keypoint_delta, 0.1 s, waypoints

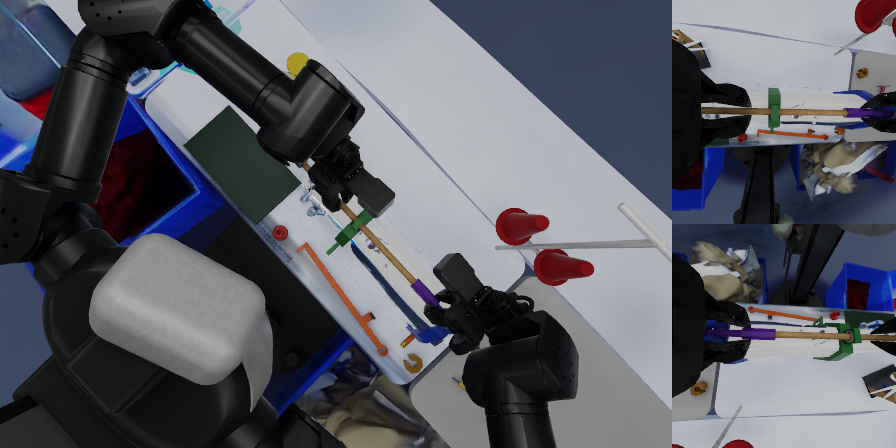R 202 857 -105, -25 97 2, 72 18 67, 23. L 10 854 103, 10 95 -29, -73 -13 -67, 14. Camera 1104, 0 100 7, 100 0 0

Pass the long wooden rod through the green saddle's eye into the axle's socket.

R499499500482496486515504516 L502499499483496483516503514
